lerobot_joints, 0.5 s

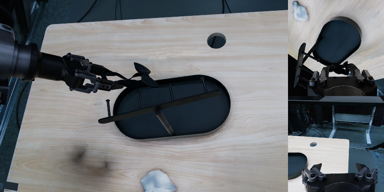R joints -83 42 19 137 59 -34 35, 423 -203 202, 81 13 -57, 14 -99 -1, 90. L joints -33 -34 96 -74 98 -21 -47, 536 228 157, 14 -65 -75, 73 58 -36, 52. Camera 291 -1 706, 34 26 -90, 10 -97 -24
{"right_j1.pos": -83.0, "right_j2.pos": 41.8, "right_j3.pos": 18.6, "right_j4.pos": 136.8, "right_j5.pos": 59.3, "right_j6.pos": -34.3, "right_j7.pos": 35.2, "right_grip.pos": 100, "left_j1.pos": -32.8, "left_j2.pos": -33.5, "left_j3.pos": 95.8, "left_j4.pos": -74.1, "left_j5.pos": 97.6, "left_j6.pos": -20.6, "left_j7.pos": -47.3, "left_grip.pos": 58}

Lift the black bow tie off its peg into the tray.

{"right_j1.pos": -83.0, "right_j2.pos": 41.8, "right_j3.pos": 18.6, "right_j4.pos": 136.8, "right_j5.pos": 59.3, "right_j6.pos": -34.3, "right_j7.pos": 35.2, "right_grip.pos": 100, "left_j1.pos": -24.3, "left_j2.pos": -36.3, "left_j3.pos": 98.0, "left_j4.pos": -69.6, "left_j5.pos": 111.9, "left_j6.pos": 6.0, "left_j7.pos": -50.2, "left_grip.pos": 53}
